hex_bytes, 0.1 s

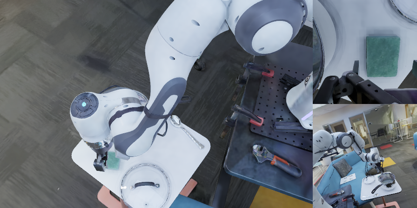R -166 911 325, 1 100 0, -12 0 -99, 82. Camera 974, 0 87 50, 100 0 0

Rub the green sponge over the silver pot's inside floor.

8037FF849800800800178
